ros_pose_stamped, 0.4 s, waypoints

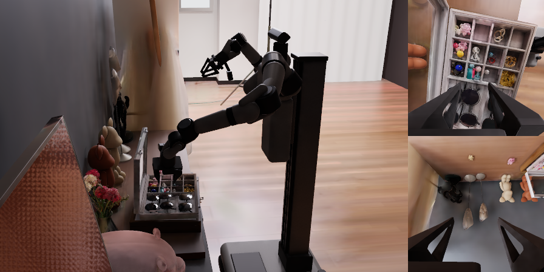R 280 -253 399, 78 0 -62, 2 100 2, 89. L 473 290 112, 6 -32 -95, -99 -13 -2, 54. Camera 482 1800 838, -9 -93 -34, -100 10 0
right_pose: {position: {x: 0.2802, y: -0.2531, z: 0.3987}, orientation: {x: 0.014, y: 0.900, z: 0.006, w: 0.435}}
right_gripper: {position: 0.0894}
left_pose: {position: {x: 0.4727, y: 0.2898, z: 0.1117}, orientation: {x: 0.739, y: -0.653, z: 0.130, w: 0.099}}
left_gripper: {position: 0.0545}

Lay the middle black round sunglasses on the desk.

left_pose: {position: {x: 0.4764, y: 0.3818, z: 0.1117}, orientation: {x: 0.720, y: -0.680, z: 0.104, w: 0.091}}
left_gripper: {position: 0.0564}
